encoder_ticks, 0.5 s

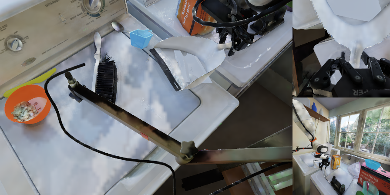R joints 30 8 -8 -140 4 141 99, 168 -416 31, -2 14 -99, 15 -98 -14, 47. Camera 566 -62 533, -13 -44 -89, -96 28 0
2384,2142,1957,452,2091,3654,3179,47

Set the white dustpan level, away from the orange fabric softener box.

2384,2142,1958,443,2093,3678,3176,48
